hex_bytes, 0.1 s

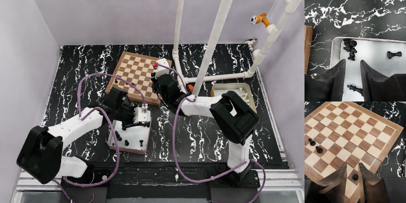R 10 837 611, -33 28 90, 94 -1 35, 19. L -59 874 413, 74 67 10, -7 22 -97, 24. Camera 969, -1 86 51, 100 1 0

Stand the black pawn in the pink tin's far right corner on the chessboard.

8037FE80781380C809CC57DD7F5869800800800BD7
